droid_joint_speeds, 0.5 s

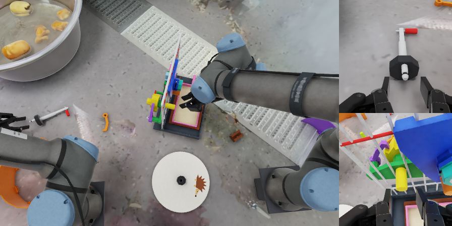R joints -44 -110 -112 -189 -119 169, 359 -24 217, 4 73 -69, 92 -30 -26, 36. L joints -15 -134 -107 -72 58 -211, 370 698 55, 35 -70 -62, -89 -46 0, 43. Camera 43 84 973, 34 -6 -94, -8 -100 3

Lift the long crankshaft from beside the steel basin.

[0.00, 0.00, 0.00, 0.00, 0.00, 0.00, 0.59, -0.02, -0.01, -0.04, 0.05, -0.02, -0.02, 0.18]
